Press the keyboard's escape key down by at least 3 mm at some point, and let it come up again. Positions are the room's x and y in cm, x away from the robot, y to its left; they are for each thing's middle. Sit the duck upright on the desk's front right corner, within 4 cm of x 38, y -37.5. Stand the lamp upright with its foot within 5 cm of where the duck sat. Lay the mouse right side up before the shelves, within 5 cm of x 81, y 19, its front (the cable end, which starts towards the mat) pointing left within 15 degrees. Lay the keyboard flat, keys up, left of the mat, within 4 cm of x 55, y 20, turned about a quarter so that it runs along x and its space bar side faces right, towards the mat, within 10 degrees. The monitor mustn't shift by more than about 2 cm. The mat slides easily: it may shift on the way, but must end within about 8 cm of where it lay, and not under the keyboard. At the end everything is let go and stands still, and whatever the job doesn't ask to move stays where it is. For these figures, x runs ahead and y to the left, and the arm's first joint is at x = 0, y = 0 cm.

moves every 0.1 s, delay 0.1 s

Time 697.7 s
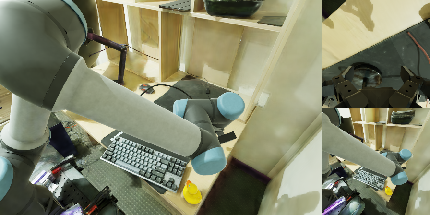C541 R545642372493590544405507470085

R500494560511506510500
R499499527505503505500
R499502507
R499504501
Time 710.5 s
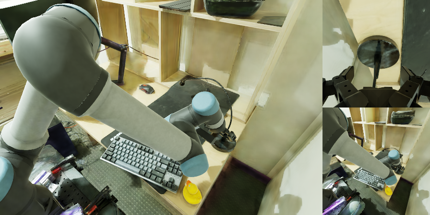C541 R566645368544586528435509575085

R485506490486482500500
R482507490485480501500
R481507488484479502500
R479507488484477502500
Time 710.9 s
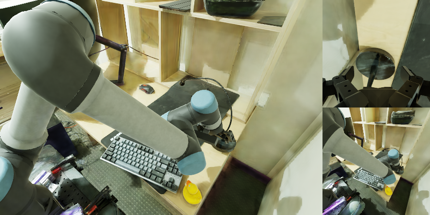C541 R560647364537590521419520556085

R478507487484476503500
R476507487484474503500
R475506486484473504500
R473506486485472505500
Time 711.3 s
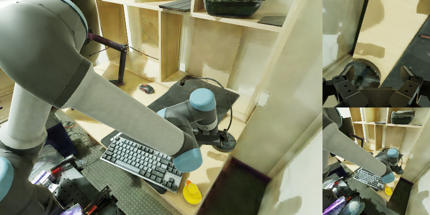C541 R552650359528595512406525524085

R473505485485471506500
R472505485486470507500
R472503485487470507500
R472503485488471508500
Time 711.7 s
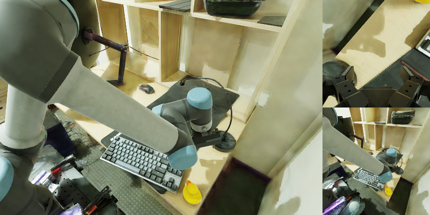C541 R542651353517598503403518484085

R472502485489471509500
R472501485490471509500
R473500486491472509500
R474500487492473509500
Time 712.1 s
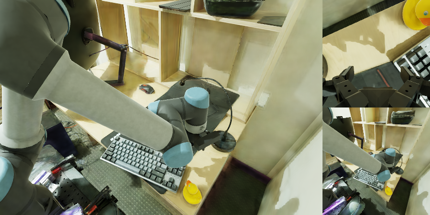C541 R531652346506600493417501445085

R476500487493475509500
R477499488494476509500
R479498489494478509500
R481498490495480508500
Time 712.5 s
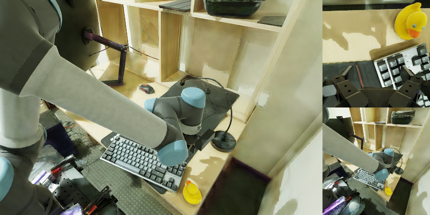C541 R523652342498599487435488425085

R483498492496483507500
R486499493497485506500
R489499495498488506500
R491499496499491504500
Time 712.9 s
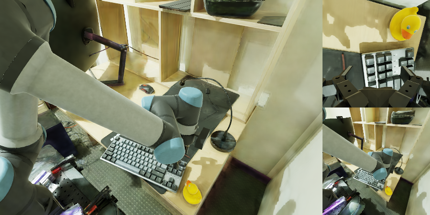C541 R518651339493598481454480414085

R494499498499495503500
R498499499
hold
hold
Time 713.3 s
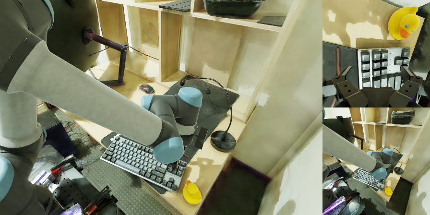C541 R516651338490597480460477411085

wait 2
R500505501500500500495
R500509501500500500495
R499513500500500500492
R499513500
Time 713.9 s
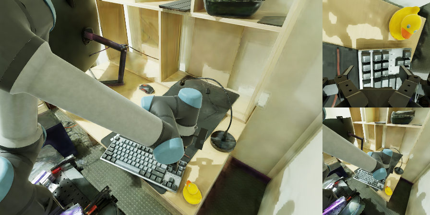C541 R516652338491597480460477411080

R498514500
R499513500
R498514500
R498513500
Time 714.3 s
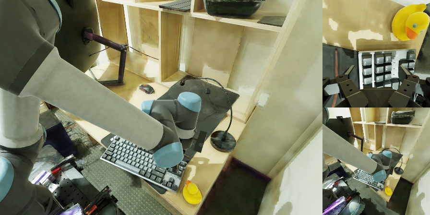C541 R516656338491597480460478411077

R498510500
R499509500
R499509500
R498509500
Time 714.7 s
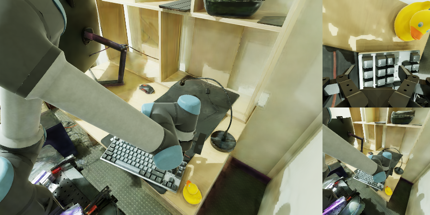C541 R516659338491597480460478411077

R498507500
R498506500
R499505500
R499503500
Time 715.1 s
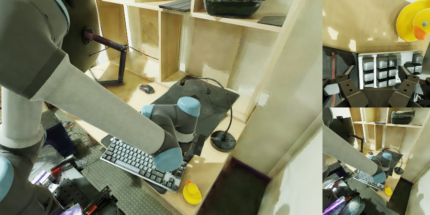C541 R516661338491597480460478411077

R499502500
R499500500
R499499500500500500460
R499497500500500500460
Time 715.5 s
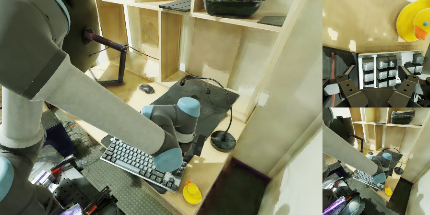C541 R516661338490597479460477411076

R499496500500500500460
R499495500500500500460
R500494500500500500460
R501494500500500499460
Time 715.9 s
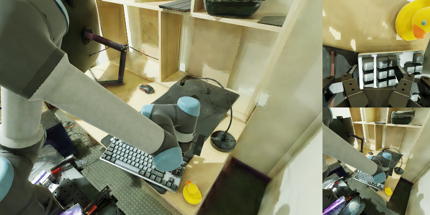C541 R515660338490597479460477411066

R501490500
R501486500
R501488500
R501493500
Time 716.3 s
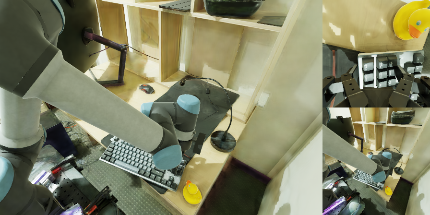C541 R515658338490597479460477411066

R502497500
R502497500
R501497500
R501497500
R501498500
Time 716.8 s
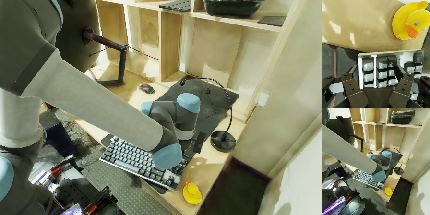C541 R515657338491597480460478411066

hold
hold
R501499507500498500490
R503499526500492500490
R503499555500484500490
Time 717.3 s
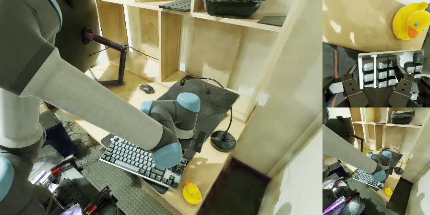C541 R516656339491597479461478411066

R498500585500476501490
R489501611500470501490
R475502631500465501490
R458503646500461500490
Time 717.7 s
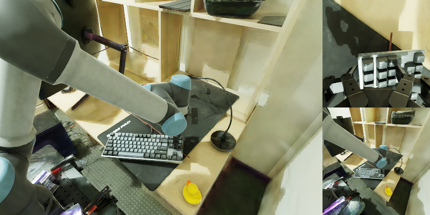C541 R515655371498597478490478403066

R466504596500474501490
R453504598500473501490
R435504607500469501490
R441504595500473501490
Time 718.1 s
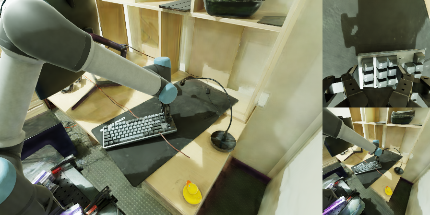C541 R501655412507598479528478406066

R432505586499475501490
R418506587499473500490
R427505576499476500490
R429506560499479500490
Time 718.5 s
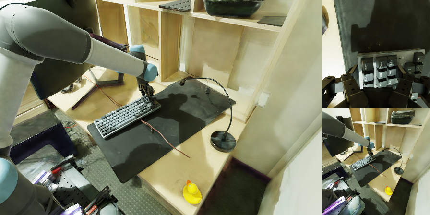C541 R475655448514597483559478422066

R429505553499481501490
R416506560499478501490
R445505535499486501490
R474505514499494500490
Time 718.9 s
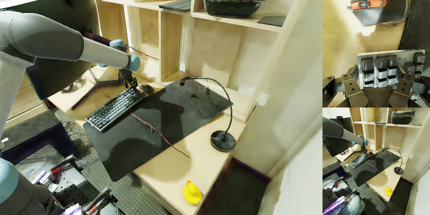C541 R451655468518597486576478439066

R493505503
R498505500
R498505500
R498504499
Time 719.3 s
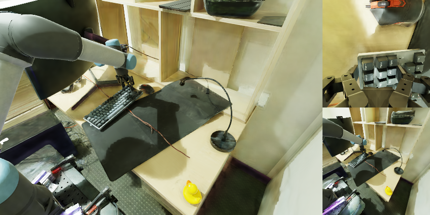C541 R447656471518597486578477442066

R499505499
R499504500
R499503500
hold
hold
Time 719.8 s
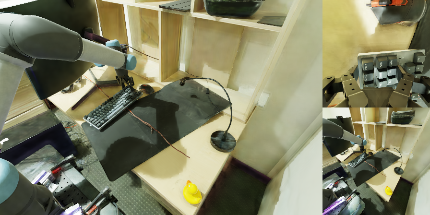C541 R447657471518597486578477442066

hold
R500504500
R500508500
R500509500
R500508499
R500506499
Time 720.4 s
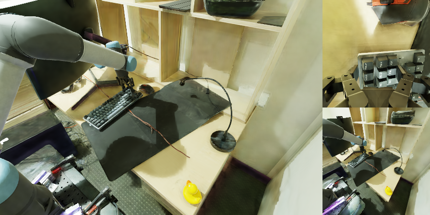C541 R447659471518597486578477442066

R500506499
R500504499500500500514
R500503499500500500511
R500501499500500500511
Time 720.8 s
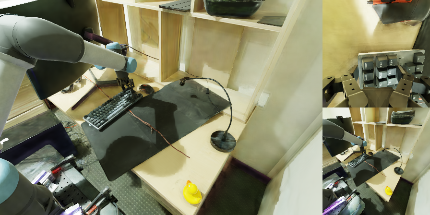C541 R447660471518597486578477442069

R500501500500500500508
R500497500
R500493500
R500489500
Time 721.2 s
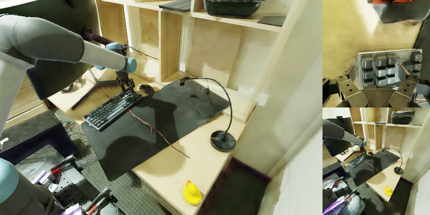C541 R447660470518597486578477442077

R500486500
R500485501
R501484501
R501484501
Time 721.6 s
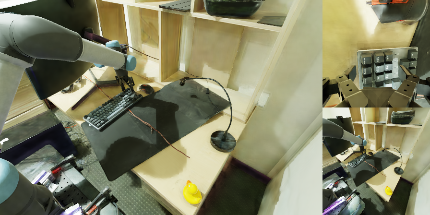C541 R446657470518597486578477442077

R501484501
R501488502
R501492502
R501494502
